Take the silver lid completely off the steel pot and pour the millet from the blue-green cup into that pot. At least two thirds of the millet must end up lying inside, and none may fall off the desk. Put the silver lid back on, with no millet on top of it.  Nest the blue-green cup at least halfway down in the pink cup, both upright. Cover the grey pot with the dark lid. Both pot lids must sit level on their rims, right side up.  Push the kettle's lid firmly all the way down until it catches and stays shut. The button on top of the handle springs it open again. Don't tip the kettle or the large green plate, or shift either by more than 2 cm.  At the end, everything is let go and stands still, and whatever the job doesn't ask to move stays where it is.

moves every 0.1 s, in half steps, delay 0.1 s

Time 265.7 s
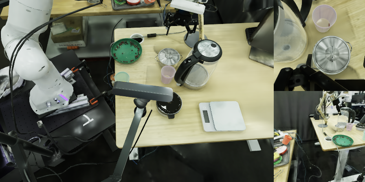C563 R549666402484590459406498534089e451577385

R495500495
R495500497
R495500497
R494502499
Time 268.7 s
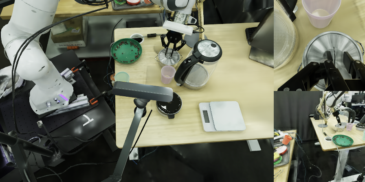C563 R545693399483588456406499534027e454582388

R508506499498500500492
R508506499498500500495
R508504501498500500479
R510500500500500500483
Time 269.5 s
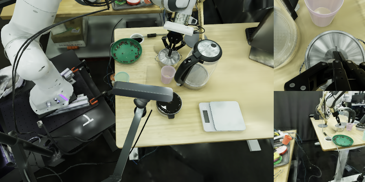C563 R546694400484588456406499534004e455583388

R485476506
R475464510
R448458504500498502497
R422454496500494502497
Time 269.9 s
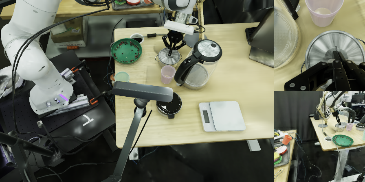C563 R546693400484588456406499534004e455583388

R398460481500492502497
R382468467500490502497
R377478462502490500497
R374486456502488500497
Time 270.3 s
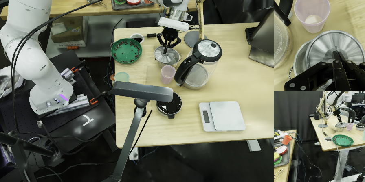C563 R537688399484587454405499531004e449575387

R373490452504486497497
R375492452504486497497
R375498450504484497497
R379504447504480497497
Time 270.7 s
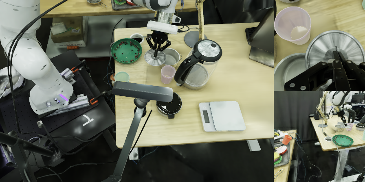C563 R524688393486587453403499525004e440566382

R385508449506480497497
R409528447506474499497
R435544447506470499497
R455548454506470499497
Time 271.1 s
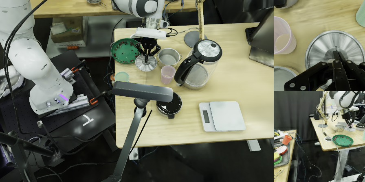C563 R513692386492587451401499515004e433560377

R477546465506474501497
R492538477507478503497
R504532483505482503497
R508530487505484503497
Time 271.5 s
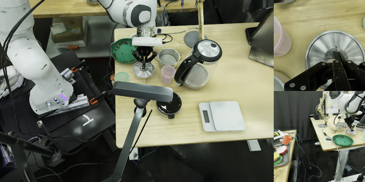C563 R511699381498587451400500505004e433559376

R508528489505486503497
R505520491504488501497
R501518492502490502497
R499516494502492502497
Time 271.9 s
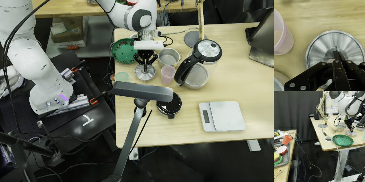C563 R513703380500587451400500500004e435561377

R497518494502494502497
R497514496504494501497
R497514494504496501497
R497512494
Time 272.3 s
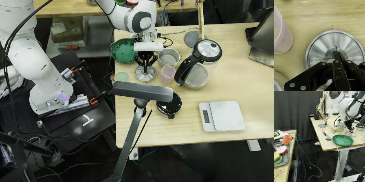C563 R513705380500587452400500499004e436562378

R497508494
R497506496
R497502496
R497500496
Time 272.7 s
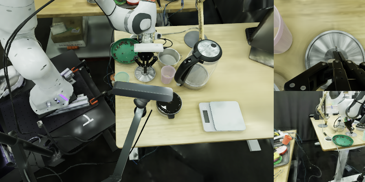C563 R513706380500588452400500499004e437562379

R497500496
R497500496
R495500497
R493500497
R491500497
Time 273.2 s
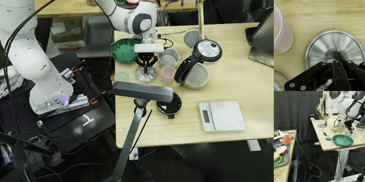C563 R514707380501588452400500498004e437563378

R491500497
R492498499
R494496499
R496494501
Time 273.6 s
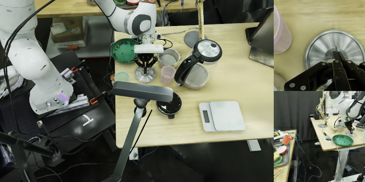C563 R513707380500588453400499497004e437562378

R498494500
R500494500
R500496500
hold
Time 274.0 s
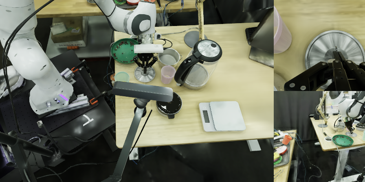C563 R513707380501588453400499497004e437562378

hold
hold
hold
R500500500498500500528
R500500500498500500528
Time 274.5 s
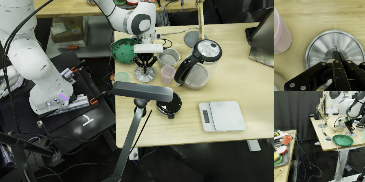C563 R513706380501588453400499497005e437562378

R500484500498500500525
R498470500498500500517
R471450498488502502523
R443436495478502501516
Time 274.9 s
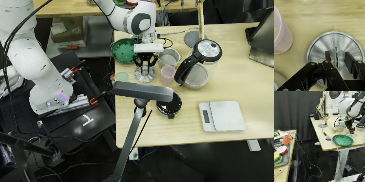C563 R513705379501588453400499497032e436561377

R419436498468504501533
R405440502461506498525
R422458504467506497516
R429464501465506495523
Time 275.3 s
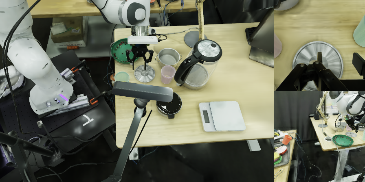C563 R503696378499580440400496498062e430558377

R437466495463508495515
R453474495469508495514
R457474498467506495513
R462476500467506495508
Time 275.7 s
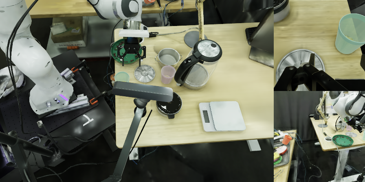C563 R494691377497570428400496500083e427557379

R466480501467506495506
R472486504467506495500
R481490507469506495500
R487492508471506494500
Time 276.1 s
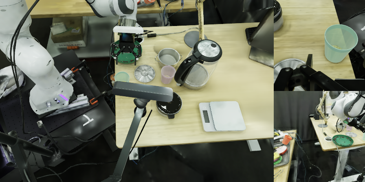C563 R487688375496559419400495502089e426558381

R492492511471504492500
R498496512477504493500
R496496513475504494500
R496494513471504494500
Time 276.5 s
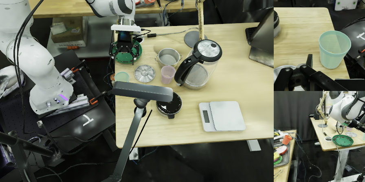C563 R485686374495550413400496503089e427560385

R496494513473504494500
R500498516479504493500
R502502516485502492500
R504502516489502494500
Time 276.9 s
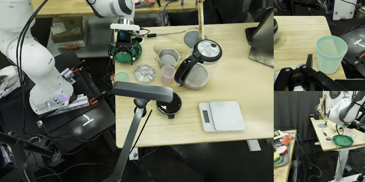C563 R483685374494542409400496505089e429563389

R504500516493502493500
R504500516493502493500
R504500516493502493500
R504502514495502495500
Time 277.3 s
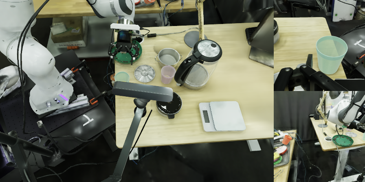C563 R484685374494540409400497505089e429564390

R501504510
R501504504
hold
hold
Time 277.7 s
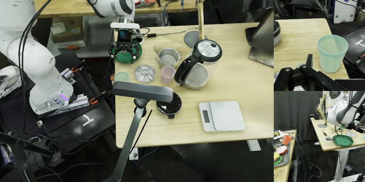C563 R484685376495538408400499505089e430565392

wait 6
R496498501
R496498501
hold
hold
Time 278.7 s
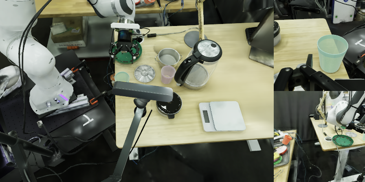C563 R484685376494538408400499506089e430566392

hold
hold
hold
hold
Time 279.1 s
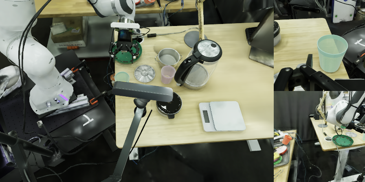C563 R484685376494538408400499506089e430565392

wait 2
R498510486498496500500
R496518476498492500500
R497536454500486500500
R501552437502478500500
R503546441502480498500
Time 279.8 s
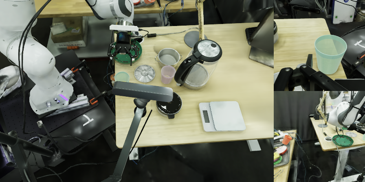C563 R483688373496538407400498504089e430565392

R505540439501482496500
R509532442501486494500
R514524443503488493500
R514520443503492493500
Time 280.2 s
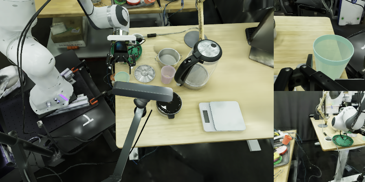C563 R482694364501537407400496497089e431565391

R514514455503494493500
R513510466503494495500
R513506482503494495500
R515504492503494493500
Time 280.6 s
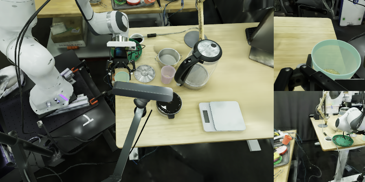C563 R482695357502537407400496496089e432565390

R514504498503494493495
R516504498503494493495
R514504498503494493481
R514504498503494493484
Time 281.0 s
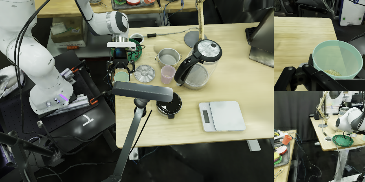C563 R482696357503537407400497496083e432565390

R510502497503496495460
R506502497502498498460
R504502499502500498460
R504502499500500500460
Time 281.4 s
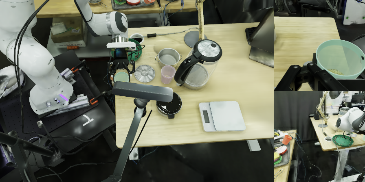C563 R483696356505538408400499494073e431564389

R502486502
R502472502
R525452516503496493490
R545434528506492487490
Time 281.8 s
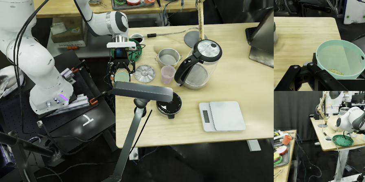C563 R484695357506539408400500494073e431563388

R562432537507488481490
R571436544509488478490
R576444547507488477490
R579454553506488475490
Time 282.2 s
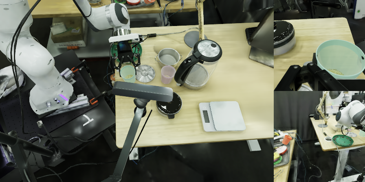C563 R493687362516543411401510488073e427559383

R581460555508488474490
R583466556508488474490
R584470558508486474490
R586472560508486474490
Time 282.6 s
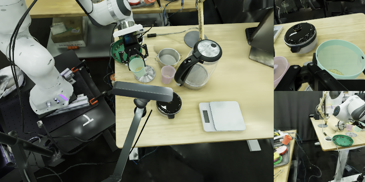C563 R505681369528545415405524482073e425558381

R586474560508486474490
R586476562508486474490
R586480564508486474490
R588484564508486474490
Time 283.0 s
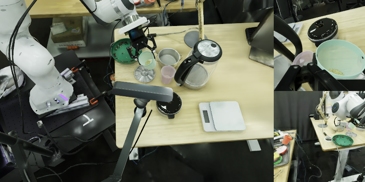C563 R517677376540546421411538477073e425558381

R591490565508486474490
R593498565508486473490
R593502567506488473490
R593508567506488473490
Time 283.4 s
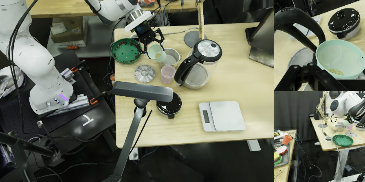C563 R529673384553545428419552473073e426558382

R595512569506486473490
R597514568506486473490
R597520568506486473490
R595524569506488473490
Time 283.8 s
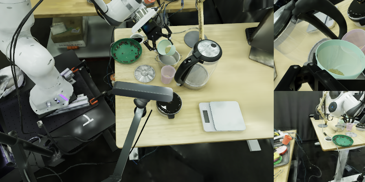C563 R542673392564541435429564471073e430562386

R589526566506488475490
R573526556505490479490
R564526549504492483490
R555524544502494486490
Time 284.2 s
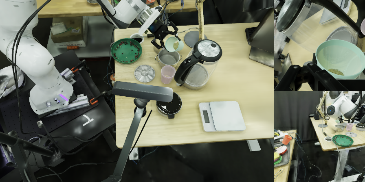C563 R552674399572537441439574471073e434567390

R551522541500494488490
R544522538500494488490
R539522533499494490490
R535520531499496492490
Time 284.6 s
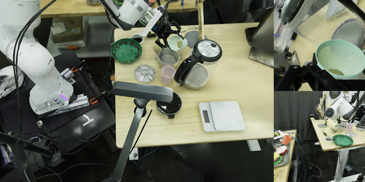C563 R557676403576534444444578472073e437570393

R533520529499496492490
R533518529499496492490
R532518527499496492490
R528518524497496494490
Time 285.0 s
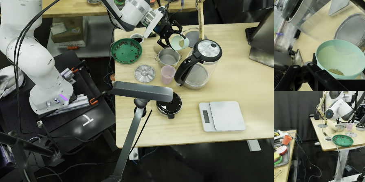C563 R560677405578532446447580472073e438572395

R522516523497496496490
R517514520
R515512518
R515512518
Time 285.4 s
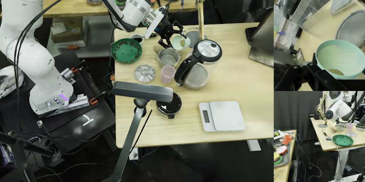C563 R561677405579532447448581472073e439573395

R513512516
R512512514
R508510511
R503504510
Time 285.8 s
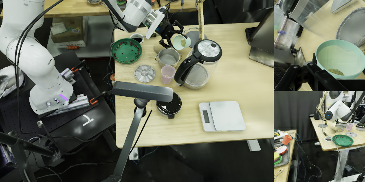C563 R563679407579531447449581471073e440574396

R501500506
R496496503
R496494499
R495494497
